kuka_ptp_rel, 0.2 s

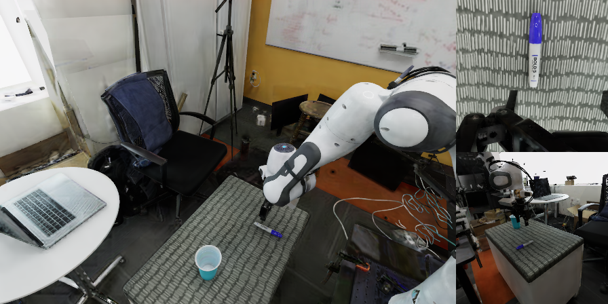R joints -13 36 -4 -127 9 164 -28, 501 -163 147, 0 0 -100, -3 100 0, 88. Camera 360 471 951, 38 -68 -62, -85 -52 6

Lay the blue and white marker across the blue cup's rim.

PTP_REL {A1 -0.06, A2 0.18, A3 0.02, A4 0.14, A5 0.01, A6 0.05, A7 -0.05}
GRIP(84.1)
